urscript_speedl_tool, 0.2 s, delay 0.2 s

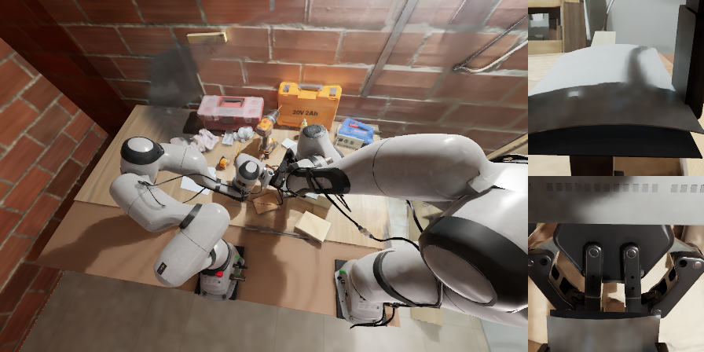R 110 801 415, -2 100 0, 39 1 92, 63. L 127 878 412, 86 33 -38, -40 0 -92, 20. Camera 929, -6 86 51, 100 7 0

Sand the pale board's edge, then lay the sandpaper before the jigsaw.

speedl(in_tool([-0.066, 0.002, -0.003, 0.02, 0.00, 0.00]), a=5) # right
rq_move(191) # right
speedl(in_tool([0.000, 0.000, 0.000, 0.00, 0.00, 0.00]), a=5) # left
rq_move(254) # left
